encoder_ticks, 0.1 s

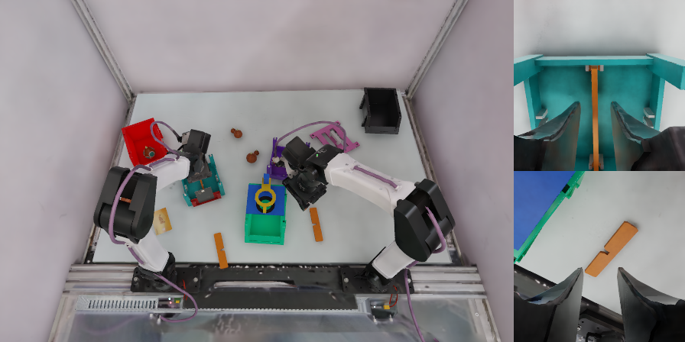R joints 42 92 67 -55 -1 3, 212 -110 104, 13 14 -98, 64 -77 -2, 33. L joints -16 97 52 -19 -18 -31, 345 241 36, 50 18 -85, 34 -94 0, 27. Camera -174 13 968, 50 3 -87, 1 -100 -3
2531,3092,2815,1423,2035,2083,33,1868,3156,2641,1837,1840,1691,27

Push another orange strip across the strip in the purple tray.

2603,2891,2587,1508,2178,2439,40,1868,3157,2641,1838,1841,1691,27
